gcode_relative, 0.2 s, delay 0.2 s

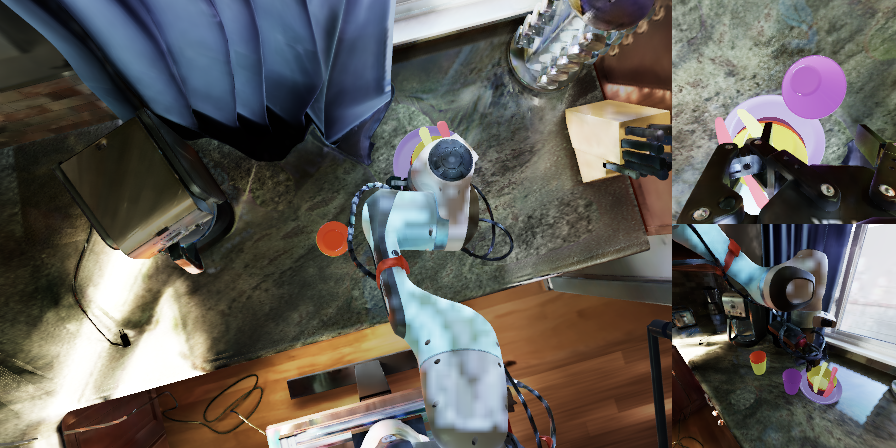R 567 -185 133, -1 -1 -100, 28 96 -1, 84. Camera 461 27 1300, 7 -2 -100, -24 -97 0

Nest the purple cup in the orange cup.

G91 G1 X0.4 Y-0.6 Z0.0 A-0.2 B0.0 C0.1 S87.9
